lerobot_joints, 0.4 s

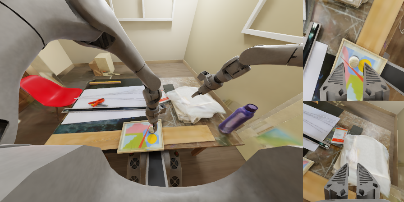R joints 45 -75 -128 -111 94 -50 -12, 425 -326 231, 43 9 -90, 47 -87 14, 35. L joints -41 -2 145 -101 -133 32 12, 228 21 83, 1 0 -100, -89 -45 -1, 77. Base. Head 0 45. Camera -113 26 708, 70 0 -71, 1 -100 0
{"right_j1.pos": 44.6, "right_j2.pos": -74.9, "right_j3.pos": -127.9, "right_j4.pos": -110.9, "right_j5.pos": 93.7, "right_j6.pos": -49.8, "right_j7.pos": -11.8, "right_grip.pos": 29, "left_j1.pos": -41.4, "left_j2.pos": -2.4, "left_j3.pos": 145.2, "left_j4.pos": -101.2, "left_j5.pos": -132.7, "left_j6.pos": 31.8, "left_j7.pos": 12.0, "left_grip.pos": 64, "forward.pos": 0.0, "left.pos": 0.0, "turn_left.pos": 0.0, "pan.pos": 0.0, "tilt.pos": 45.0}

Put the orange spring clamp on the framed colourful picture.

{"right_j1.pos": 44.6, "right_j2.pos": -74.9, "right_j3.pos": -127.9, "right_j4.pos": -110.9, "right_j5.pos": 93.7, "right_j6.pos": -49.8, "right_j7.pos": -11.8, "right_grip.pos": 30, "left_j1.pos": -41.5, "left_j2.pos": -2.3, "left_j3.pos": 145.2, "left_j4.pos": -101.3, "left_j5.pos": -132.9, "left_j6.pos": 32.1, "left_j7.pos": 11.9, "left_grip.pos": 65, "forward.pos": 0.0, "left.pos": 0.1, "turn_left.pos": 0.0, "pan.pos": 0.0, "tilt.pos": 44.8}
